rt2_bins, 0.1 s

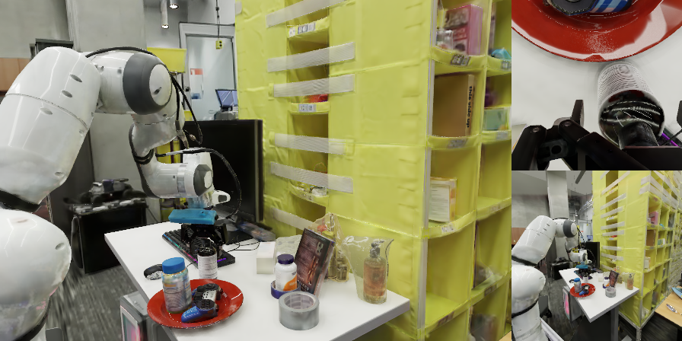R 627 187 89, 6 1 -100, -28 96 -1, 87. Camera -164 -509 503, 84 53 -14, 53 -85 -4

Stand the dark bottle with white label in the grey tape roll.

0 128 128 128 128 128 128 0
